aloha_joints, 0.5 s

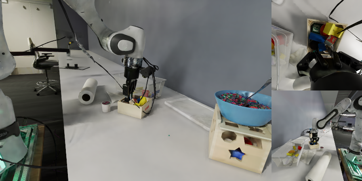R joints -12 8 18 -128 2 133 -130, 518 65 63, -7 7 -99, -71 -70 0, 46. Camera 213 -620 362, 43 85 -32, 90 -44 4
[-0.215, 0.135, 0.315, -2.240, 0.040, 2.324, -2.265, 0.53]

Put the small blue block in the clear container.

[-0.212, 0.146, 0.315, -2.223, 0.032, 2.317, -2.247, 0.53]
